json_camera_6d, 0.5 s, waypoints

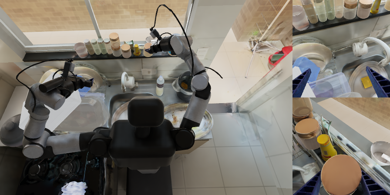R 16 -350 1049, -66 -19 73, 61 -70 37, 64. L -356 -117 867, 19 -44 88, 97 20 -11, 103. Camera 1296, -2 -48 -88
{"right": {"position": [0.016, -0.350, 1.049], "rotation": [-0.436, -0.689, -0.578, 0.610, -0.699, 0.373], "gripper": 0.064}, "left": {"position": [-0.356, -0.117, 0.867], "rotation": [0.131, -0.876, -0.465, 0.973, 0.204, -0.110], "gripper": 0.103}}

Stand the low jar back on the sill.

{"right": {"position": [0.008, -0.356, 1.071], "rotation": [-0.434, -0.690, -0.580, 0.620, -0.696, 0.364], "gripper": 0.054}, "left": {"position": [-0.356, -0.117, 0.867], "rotation": [0.131, -0.876, -0.465, 0.973, 0.204, -0.110], "gripper": 0.103}}
